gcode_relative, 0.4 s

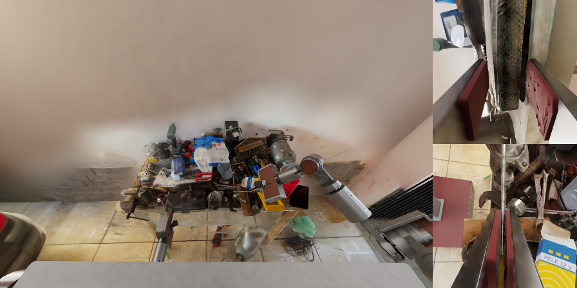R 451 -177 197, 12 58 -81, 98 5 18, 2. L 413 266 32, 97 5 -23, -23 -1 -97, 26. Base. Camera 61 0 881, 73 1 -68, 1 -100 -1

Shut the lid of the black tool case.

T1 G91 G1 X0.0 Y0.0 Z0.0 A0.0 B0.0 C0.0 S0.0
T2 G91 G1 X1.7 Y1.5 Z-1.0 A-0.2 B0.1 C0.3 S8.8
